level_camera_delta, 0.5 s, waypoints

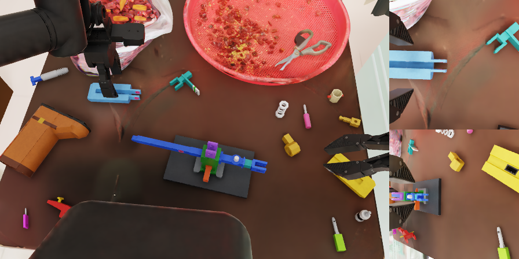R 290 640 254, -68 71 16, -22 0 -98, 32. L -221 746 518, 1 100 2, -2 2 -100, 71. Camera 819, 0 89 45, 100 0 0

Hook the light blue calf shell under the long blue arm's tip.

R500500500500500500501 L502521505499503501501
